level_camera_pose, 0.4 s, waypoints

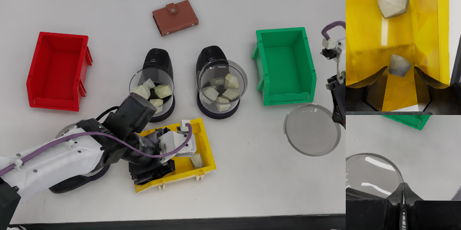R 322 701 269, -17 91 39, 91 -1 41, 3. L -34 843 193, 61 79 -7, 11 -18 -98, 43. Camera 868, 0 93 36, 100 0 0
R580675317483591539591499541003 L492711298561579493511482402043

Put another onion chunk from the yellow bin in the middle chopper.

R580675317483591539591499541000 L493710299562578493510483402034
